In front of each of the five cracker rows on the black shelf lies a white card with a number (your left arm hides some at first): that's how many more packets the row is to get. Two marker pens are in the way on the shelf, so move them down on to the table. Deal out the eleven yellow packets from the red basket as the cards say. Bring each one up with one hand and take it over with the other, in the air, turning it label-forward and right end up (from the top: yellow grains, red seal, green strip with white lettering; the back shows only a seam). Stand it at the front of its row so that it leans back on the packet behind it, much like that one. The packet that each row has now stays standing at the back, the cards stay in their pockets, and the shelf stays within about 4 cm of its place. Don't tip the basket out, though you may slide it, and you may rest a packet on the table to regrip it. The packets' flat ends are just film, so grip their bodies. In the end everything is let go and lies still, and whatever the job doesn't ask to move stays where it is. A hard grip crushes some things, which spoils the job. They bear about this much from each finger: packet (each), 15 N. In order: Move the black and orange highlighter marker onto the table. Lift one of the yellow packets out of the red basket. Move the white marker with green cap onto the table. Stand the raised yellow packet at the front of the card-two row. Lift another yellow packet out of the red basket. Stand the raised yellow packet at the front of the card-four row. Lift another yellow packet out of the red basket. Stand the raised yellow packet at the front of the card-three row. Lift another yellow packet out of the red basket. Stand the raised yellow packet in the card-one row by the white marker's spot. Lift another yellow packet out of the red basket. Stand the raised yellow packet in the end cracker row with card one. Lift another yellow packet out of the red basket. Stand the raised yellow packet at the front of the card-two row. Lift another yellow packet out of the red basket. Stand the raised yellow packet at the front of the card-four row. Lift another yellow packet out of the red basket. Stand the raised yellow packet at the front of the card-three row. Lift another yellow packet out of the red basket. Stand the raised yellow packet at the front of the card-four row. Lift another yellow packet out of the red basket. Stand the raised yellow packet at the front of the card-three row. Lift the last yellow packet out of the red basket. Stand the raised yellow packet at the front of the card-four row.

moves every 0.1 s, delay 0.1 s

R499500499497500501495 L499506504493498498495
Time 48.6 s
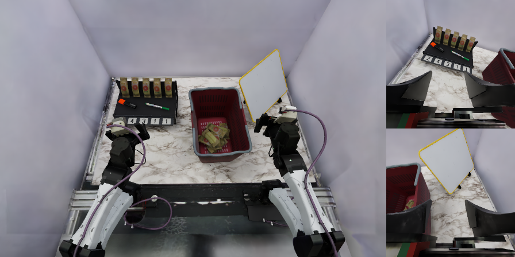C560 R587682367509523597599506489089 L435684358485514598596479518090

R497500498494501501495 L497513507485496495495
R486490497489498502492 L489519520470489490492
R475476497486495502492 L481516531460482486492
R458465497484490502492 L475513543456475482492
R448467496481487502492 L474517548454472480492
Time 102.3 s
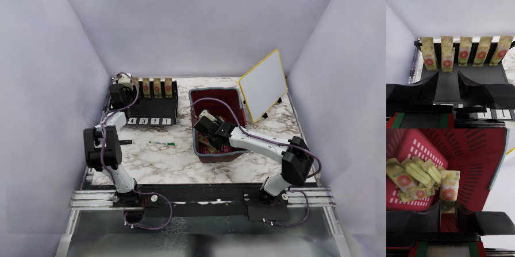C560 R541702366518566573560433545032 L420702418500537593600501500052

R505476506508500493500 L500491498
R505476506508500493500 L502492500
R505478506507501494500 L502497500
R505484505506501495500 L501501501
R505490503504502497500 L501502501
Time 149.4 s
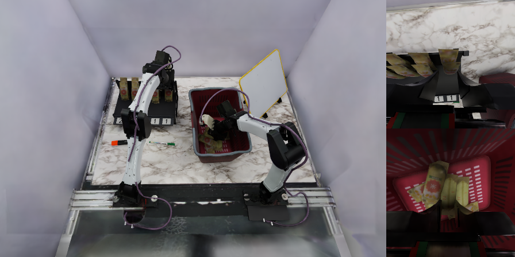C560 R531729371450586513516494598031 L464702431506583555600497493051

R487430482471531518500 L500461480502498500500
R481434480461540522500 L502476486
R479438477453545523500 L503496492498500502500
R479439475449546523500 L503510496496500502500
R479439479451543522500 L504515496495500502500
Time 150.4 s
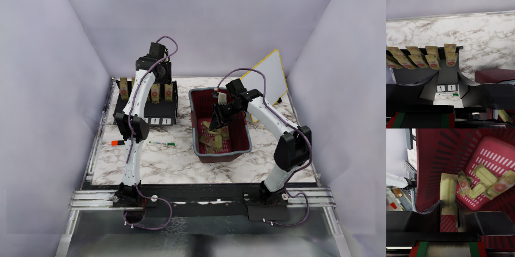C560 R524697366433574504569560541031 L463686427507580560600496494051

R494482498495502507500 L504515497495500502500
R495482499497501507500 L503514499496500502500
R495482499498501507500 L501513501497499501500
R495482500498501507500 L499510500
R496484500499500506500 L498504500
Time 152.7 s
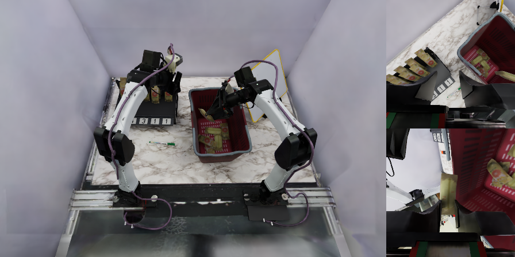C560 R518671366415553501553584488031 L481668404557559558571500430061

R490444512447518517500 L550443429551556488500
R492451513450515515500 L545449429550551489500
R494456515455512513500 L540449428550547489500
R496472513467508509500 L535459442541537490500
R497486513478505505500 L530472454532527493500
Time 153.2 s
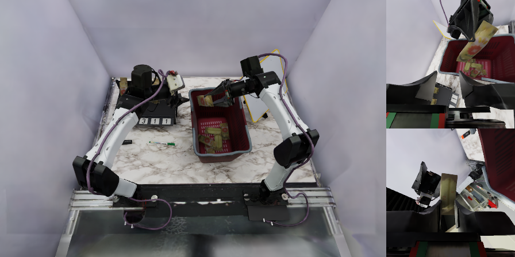C560 R515649368407536498530574439031 L496651381590522536527537411061

R498500512486503502500 L523489475518517496500
R499507512492501500500 L518504489507509499500
R499509511495501500500 L511509495502505501500
R499509511496500500500 L507512497499504501500
R500509509496500500500 L506513498498503502500
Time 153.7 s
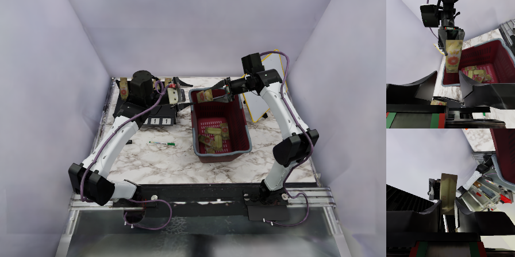C560 R514645369406533497526567431031 L502644373596511525515554417061

R500509509496500500500 L504513499498503502500
R500509508497500500500 L504513499498503502500
R500506505 L504513499498503502500
L504513499498503501500
L504511498498502501500
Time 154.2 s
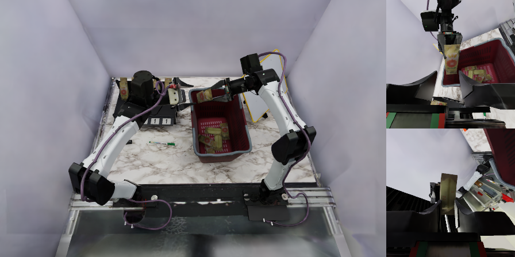C560 R514647372406533496526565428031 L503645373596512524514554417061

L503507498
L502500498
L500497499
L500497500
L499497500
L499497500
L499498500
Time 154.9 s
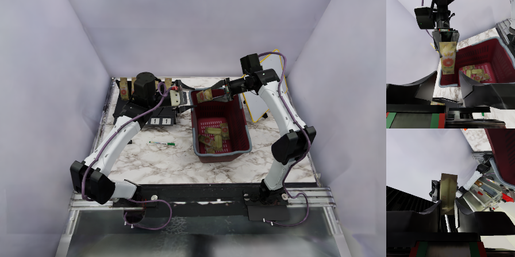C560 R514647372406533496526565428031 L504648372597513522512553416061

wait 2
L504497503502499497500
L509495507505498494500
L518500509505498494500
L525504511503498495500
L523506511500498497500
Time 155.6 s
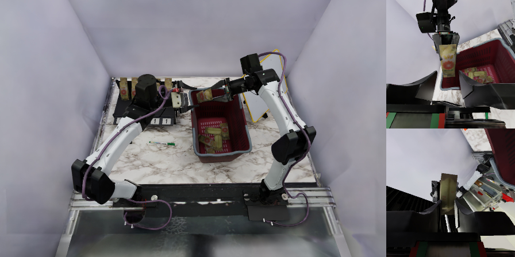C560 R514647372406533496526565428031 L507647372597508521513556418061

L518509512498497499500
L509507509497497500495
L504504506497497500495
L501502505498498500492
L501501504498498500492
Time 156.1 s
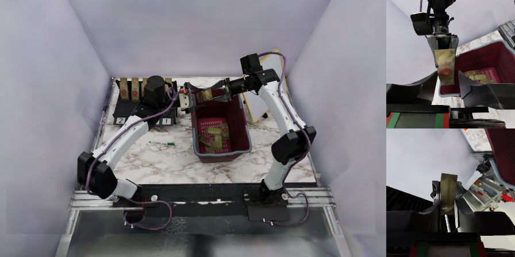C560 R514647372406533496526565428031 L512650374598507520513556418056

L501501504498498500492
L501501505498497500492
L501501504498497500492
L501501504498498500492
L501500503499498500492
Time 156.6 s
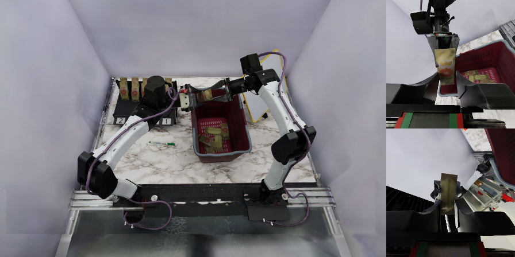C560 R514647372406533496526565428031 L513650374597508521514556418042

L500499502499499500492
L500498501499500500492
L500498499499501500492
L500499499500501500492
L500499498500501500492
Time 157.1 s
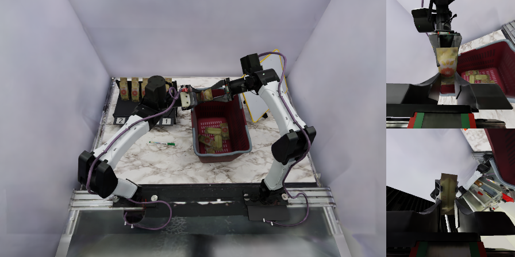C560 R515647372406533496526565428031 L513650376597508523515555418032

L500499498500501500492
L500499498500501500495
L500499498500501500495
L500499498500501500506
hold
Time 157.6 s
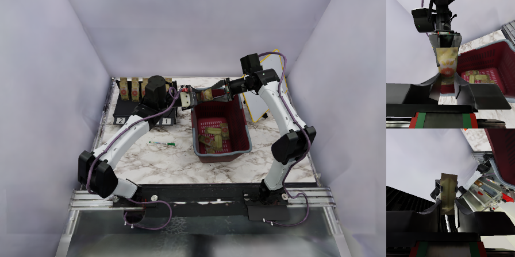C560 R515647372406533496526565428031 L513650376597508523515555418031

R501500498500500500522 L499500497
R501501497501499500522 L497501495500502500500
R509501495500498500517 L495501494
R516500493498497499500 L493501494501502500500
R528500497500498498500 L484503495500500499500
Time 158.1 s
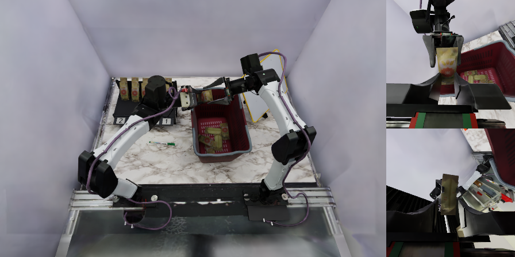C560 R515647371406533496526565429052 L513651374597508521513554417031

R537499503503498497500 L476505496499498499500
R527521511516494494500 L458513511495488499500
R514544516527490491500 L446517526493479499500
R502568514539483487500 L432526538489471498500
R498580515549479484500 L423534546487466497500
